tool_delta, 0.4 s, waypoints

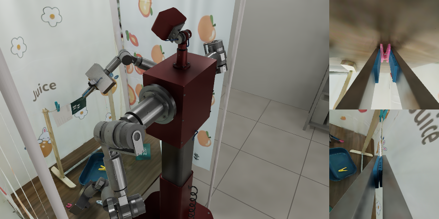R -422 697 1124, -70 65 -28, -68 -50 54, 1. L -461 1124 745, -60 79 15, -24 0 -97, 14. Camera 1142, 0 58 82, 100 0 0

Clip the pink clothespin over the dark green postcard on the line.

R500500500500500500499 L490500489500500500494
